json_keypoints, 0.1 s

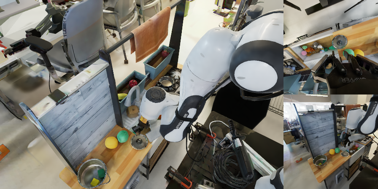R 576 41 112, 21 -6 -98, 25 97 0, 42. Camera 272 441 933, 41 -53 -74, -79 -61 0
{"arm": {"points": [550.5, 47.7, 228.6, 568.2, 10.6, 111.7, 583.9, 70.8, 111.5]}}

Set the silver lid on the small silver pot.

{"arm": {"points": [554.7, 67.3, 211.5, 572.7, 30.6, 94.4, 587.5, 91.0, 94.3]}}
